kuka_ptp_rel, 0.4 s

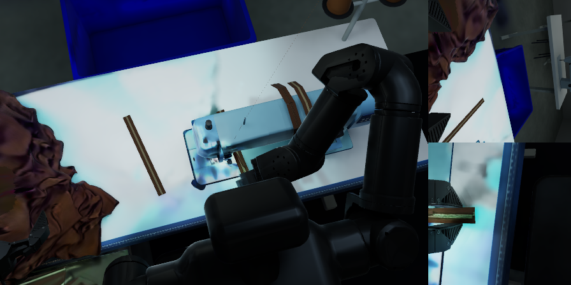R joints 63 -159 -30 -147 16 31 45, 246 -89 20, 20 2 -98, -11 99 0, 24. L joints 36 24 82 -146 26 65 -73, 267 457 260, 77 -29 -57, -35 -94 0, 108. Camera -2 78 1252, 30 -8 -95, -25 -97 0

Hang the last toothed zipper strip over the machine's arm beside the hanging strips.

R: PTP_REL {A1 -6.11, A2 4.01, A3 -3.01, A4 -3.33, A5 -4.68, A6 -6.22, A7 1.84}
R: GRIP(0.3)
